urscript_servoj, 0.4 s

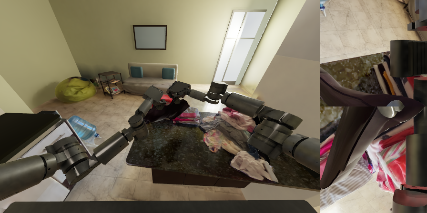R joints -22 93 -151 34 151 -12 55, 724 -115 338, 30 -4 -95, -92 -28 -27, 0, tips -59 -80 123, -60 -96 121, -32 -86 79, -5 -90 64. L joints -141 -107 -46 52 -124 26 -49, 657 34 340, 26 15 -95, 96 8 27, 0, tips -58 98 110, -56 113 112, -22 99 92, -11 105 33. Torso joints 129. Base. Camera 50 1 724, 83 -1 -56, 0 -100 0
servoj([-0.3778, 1.6145, -2.6379, 0.5881, 2.6382, -0.2062, 0.9532]) # right
rq_move(255) # right
set_thumb([-0.059, -0.080, 0.123]) # right
set_index([-0.060, -0.096, 0.121]) # right
set_middle([-0.032, -0.086, 0.079]) # right
set_ring([-0.005, -0.090, 0.064]) # right
servoj([-2.4647, -1.8593, -0.8062, 0.9099, -2.1633, 0.4617, -0.8593]) # left
rq_move(255) # left
set_thumb([-0.058, 0.098, 0.110]) # left
set_index([-0.056, 0.113, 0.112]) # left
set_middle([-0.022, 0.099, 0.092]) # left
set_ring([-0.011, 0.105, 0.033]) # left
set_torso([0.129])
set_base([0.000, 0.000, 0.0000])

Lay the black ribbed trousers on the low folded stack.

servoj([-0.3783, 1.6142, -2.6381, 0.5890, 2.6385, -0.2061, 0.9532]) # right
set_middle([-0.032, -0.086, 0.078]) # right
set_thumb([-0.058, 0.098, 0.111]) # left
set_index([-0.056, 0.112, 0.111]) # left
set_middle([-0.022, 0.099, 0.091]) # left
set_ring([-0.011, 0.105, 0.032]) # left
set_base([0.007, -0.018, 0.0082])
